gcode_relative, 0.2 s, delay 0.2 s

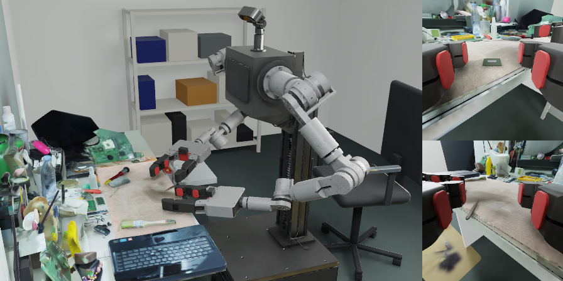R 489 -27 51, 70 70 -13, 71 -70 -1, 106. L 500 151 29, 79 -60 -9, -61 -79 -6, 106. Base. Camera 837 1703 850, -29 -89 -34, -95 31 0

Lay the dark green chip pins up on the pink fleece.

T2 G91 G1 X3.5 Y-1.0 Z4.2 A-0.1 B-0.6 C0.0 S105.8
